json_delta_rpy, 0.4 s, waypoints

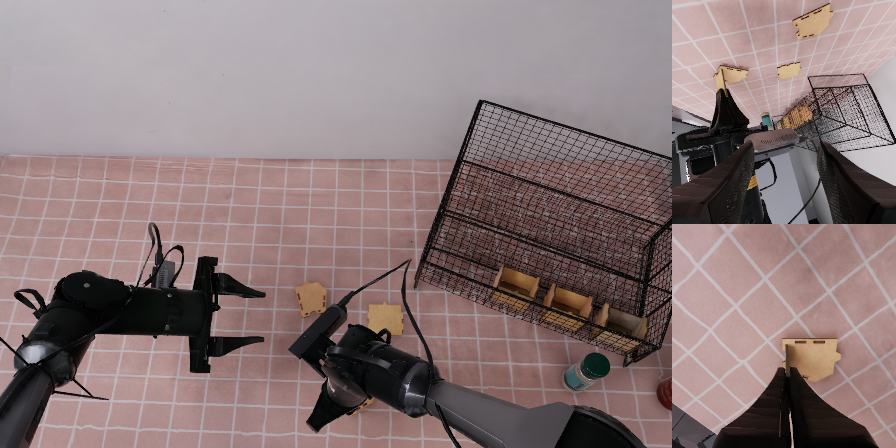R 205 -9 58, 1 3 -100, 75 -66 -1, 2. L 282 114 181, 15 -81 -57, 96 -2 28, 50. Camera 18 8 939, 47 0 -88, 0 -100 1

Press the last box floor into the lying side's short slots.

{"right": {"position": {"x": 1.1, "y": -1.1, "z": -4.9}, "rotation": {"roll": 0.4, "pitch": -0.2, "yaw": 0.1}, "grip": 0.00}, "left": {"position": {"x": 0.0, "y": -0.2, "z": 0.0}, "rotation": {"roll": 0.0, "pitch": 0.0, "yaw": 0.1}, "grip": 0.53}}
